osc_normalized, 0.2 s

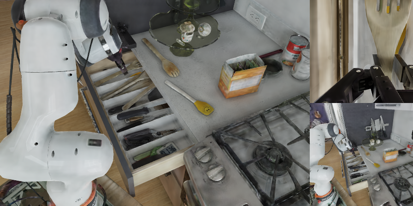R 557 366 -103, 30 -10 -95, -40 -92 -3, 23. Camera -99 -367 762, 51 42 -75, 65 -76 1

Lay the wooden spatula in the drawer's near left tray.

[-0.005, -0.002, 0.009, 0.004, -0.004, 0.001, 0.17]
